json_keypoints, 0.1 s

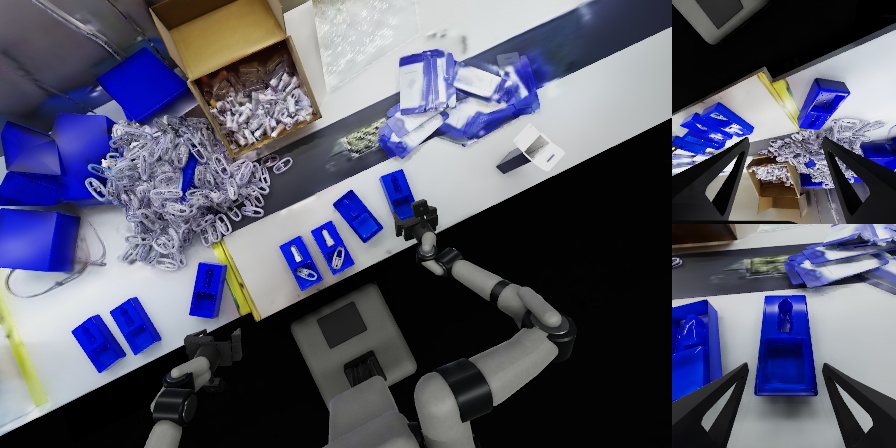R 417 -383 52, 77 -8 -64, -11 -99 -2, 88. L 335 254 175, 34 -16 -93, 42 91 0, 89. Camera 380 -109 1079, 10 -5 -99, -44 -90 0
{"right": {"points": [325.1, -374.4, 128.4, 423.0, -329.5, 52.6, 411.0, -437.3, 50.8]}, "left": {"points": [293.6, 272.8, 286.3, 357.3, 303.4, 175.1, 311.9, 204.5, 175.1]}}

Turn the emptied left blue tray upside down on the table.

{"right": {"points": [323.9, -372.2, 123.6, 422.0, -327.7, 47.5, 409.0, -436.8, 46.1]}, "left": {"points": [293.4, 272.8, 286.2, 357.6, 303.9, 175.2, 311.6, 204.0, 175.1]}}
